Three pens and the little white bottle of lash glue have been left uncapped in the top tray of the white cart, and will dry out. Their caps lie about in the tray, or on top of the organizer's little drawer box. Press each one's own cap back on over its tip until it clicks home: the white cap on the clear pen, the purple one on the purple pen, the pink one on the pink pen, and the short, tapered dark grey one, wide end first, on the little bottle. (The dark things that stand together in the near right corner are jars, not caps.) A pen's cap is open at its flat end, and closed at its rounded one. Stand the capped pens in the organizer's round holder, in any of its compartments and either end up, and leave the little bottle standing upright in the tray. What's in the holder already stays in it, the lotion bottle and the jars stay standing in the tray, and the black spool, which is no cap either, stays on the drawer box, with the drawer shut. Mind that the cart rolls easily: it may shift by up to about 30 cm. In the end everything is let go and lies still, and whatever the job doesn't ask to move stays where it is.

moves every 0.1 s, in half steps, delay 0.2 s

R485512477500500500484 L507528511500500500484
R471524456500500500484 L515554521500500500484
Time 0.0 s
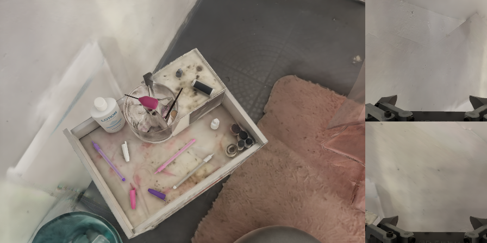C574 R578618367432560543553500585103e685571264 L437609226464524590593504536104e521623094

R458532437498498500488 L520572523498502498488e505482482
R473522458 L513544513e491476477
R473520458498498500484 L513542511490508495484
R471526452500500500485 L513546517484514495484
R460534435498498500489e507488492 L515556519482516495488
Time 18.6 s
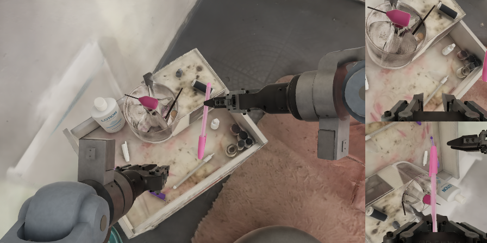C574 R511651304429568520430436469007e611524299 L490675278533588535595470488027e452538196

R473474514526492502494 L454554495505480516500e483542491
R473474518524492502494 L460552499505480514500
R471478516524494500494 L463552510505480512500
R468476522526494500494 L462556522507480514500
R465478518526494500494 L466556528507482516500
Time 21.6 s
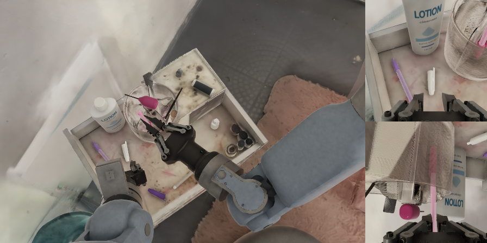C574 R478680306428529563436508423007e580591297 L466705286488586549597499524027e452564203

R504520498
R502520496
R500520494
R500516494
R500514496
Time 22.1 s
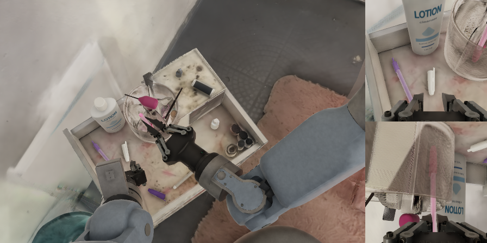C574 R478683306428529563436508423007e580594295 L466705286488586549597499524027e452564203

R500510496500500500524
R500506494500500500524
R502504494500500500519
R502506496500500500506
R500504494
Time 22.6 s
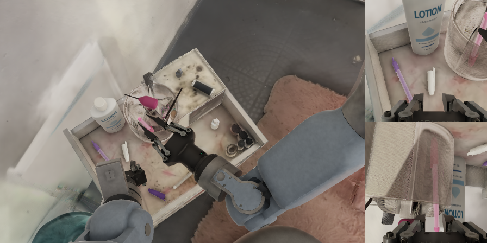C574 R478685306428528563436508423026e578594295 L466705286488586549597499524027e452564203

R500504496
R502504498
R500504498
R500502498
hold
hold
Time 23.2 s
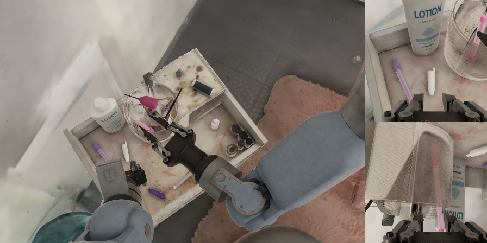C574 R478685306428528563436508423030e578594295 L466705286488586549597499524027e452564203

hold
R527480486499496492492
R554462472499494486492
R553454485497488478494e553430544
R538462495496482470500e555418542
R535458516496484470500
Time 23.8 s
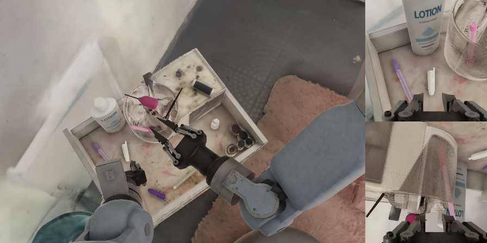C574 R485682303428535561440513421023e581587298 L466705286488586549597499524027e452564203

R529456516496480470500
R533460520496478470500
R530458524498480472500
R535466520498478472500e534398504
R537472516496476472500e530402498
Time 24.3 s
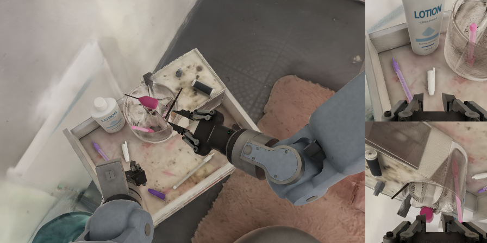C574 R495675306433557546460524412022e594565306 L466705286488586549597499524027e452564203

R536492504496476472500
R529510490496476472500
R522528477494474474500
R509528479496474476500
R503532480496474476500
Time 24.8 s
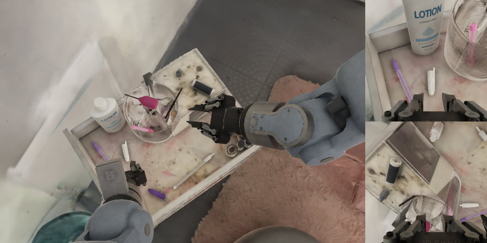C574 R504675304442576528488526404022e598547305 L466705286488586549597499524027e452564203

R500532476494472476500
R501532480493472478500
R501532482493472480500
R501532482491472479500
R501534480491470479500
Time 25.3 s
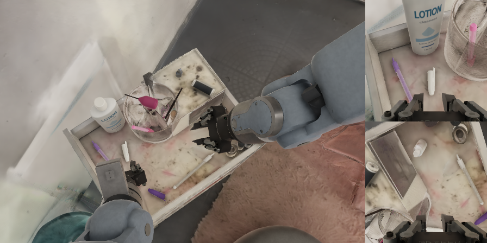C574 R506685296456589509518518403022e588544303 L466705286488586549597499524027e452564203

R503538478491470479500
R504540476489470481500
R501524492493484489500e486524499
R500520496495486492500e496528504
R501522486491482491500
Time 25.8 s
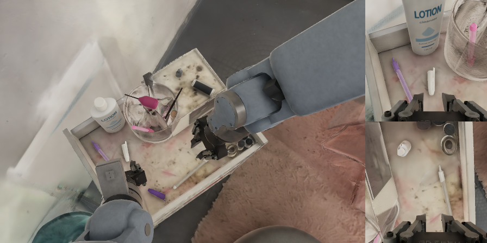C574 R507694288472596490545504411022e576546299 L466705286488586549597499524027e452564203

R497524484491482491500
R498514496496490494500
R500512498498492496500e504524504
R500512494496490496500e508530507
R499514492494492496500
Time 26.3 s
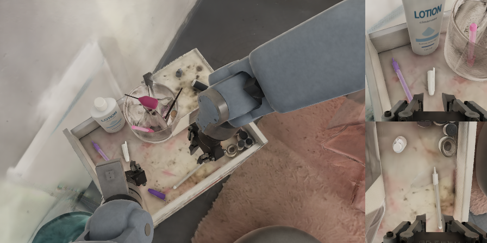C574 R507698285481596482556495417022e573552298 L466705286488586549597499524027e452564203

R498512496494492496500
R496512496494492496500
R500514498496492496500e502530502
R498510498498494498500e512528507
R498504498
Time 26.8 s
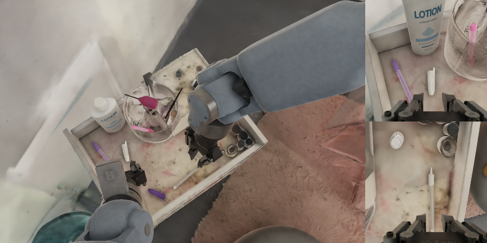C574 R508702283487596476563489423022e572557298 L466705286488586549597499524027e452564203

hold
hold
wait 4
R494528494 L497526514
R487556485 L494552528
R487560479 L492554526
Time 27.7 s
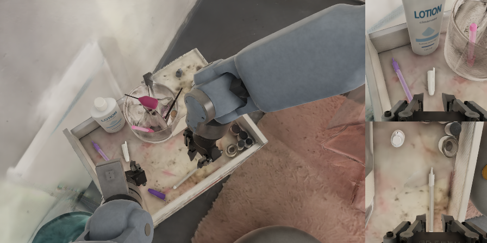C574 R507703283488596475564488424022e573561299 L466705286488586550597499524027e452565203

R491546485 L489540519
R490536493e498542494 L491534519e506542500
R492530493e502536496 L495528512e502538494
R495522492 L494522506
R498512498 L492512503
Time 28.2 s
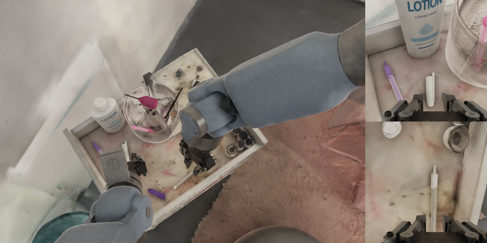C574 R505715280488596475564488424022e569571297 L466715293489586550597499523027e456575207

R496506496 L498508502
R498504496500498500478 L504506500500498498473
R498504496500498500478 L502504498500498498473
R500504496498500500487e504508500 L502502496500500500482
R500502496498500500494e506508502 L500502496500500500489
